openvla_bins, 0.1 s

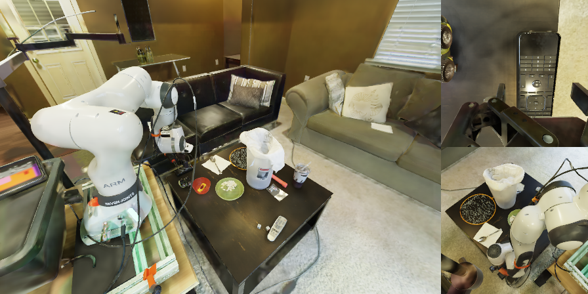R -270 152 1280, 3 81 58, -57 -47 68, 80. Camera 907, -3 -81 -59

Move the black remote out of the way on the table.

128 130 128 128 128 128 244
